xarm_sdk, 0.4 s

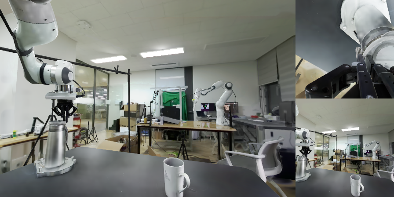R 544 457 277, 17 16 -97, -69 72 0, 6. Camera 88 -305 353, 90 42 8, 42 -91 0
arm.set_servo_cartesian([544.2, 456.8, 276.9, -179.8, 13.4, -136.4])
arm.set_gripper_position(59)

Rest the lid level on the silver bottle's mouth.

arm.set_servo_cartesian([542.7, 454.9, 279.1, -179.8, 13.4, -136.4])
arm.set_gripper_position(0)
